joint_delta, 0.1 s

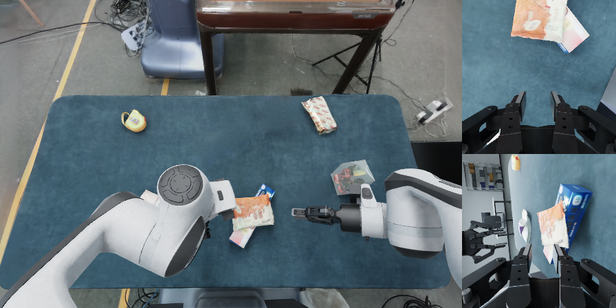R joints -26 5 -5 -152 62 105 -113, 355 -240 139, 17 89 -42, -9 -41 -91, 28. L joints -8 -13 -24 -152 -8 140 6, 352 37 166, 0 0 -100, -97 -24 0, 32. Camera 240 -35 874, 39 -2 -92, -3 -100 0

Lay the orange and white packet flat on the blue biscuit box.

done
